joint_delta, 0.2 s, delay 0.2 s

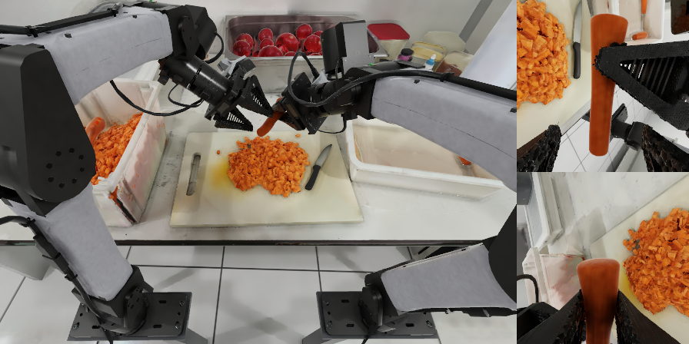R joints 17 81 61 -24 -23 57, 361 -53 201, 53 56 -63, -27 -60 -76, 26. L joints -18 103 91 -64 50 -9, 319 -6 216, -8 -77 -63, -24 -60 77, 67. Camera -82 -2 562, 61 -1 -79, -1 -100 1

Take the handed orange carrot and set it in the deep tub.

R500500500500500499474 L467488442579489453501
